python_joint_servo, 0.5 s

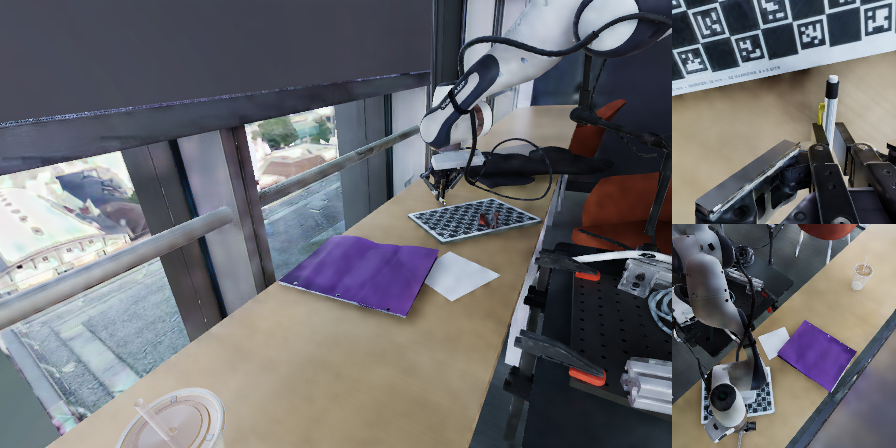R joints -17 62 -17 -71 14 141 16, 682 -394 26, 10 -16 -98, 77 64 -2, 8. Camera 325 586 414, 58 -70 -42, -80 -60 -9
arm.servo_j([-0.295, 1.076, -0.296, -1.244, 0.246, 2.460, 0.282])
arm.gripper.move(0.008)

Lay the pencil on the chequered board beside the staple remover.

arm.servo_j([-0.288, 0.970, -0.301, -1.301, 0.225, 2.408, 0.279])
arm.gripper.move(0.000)
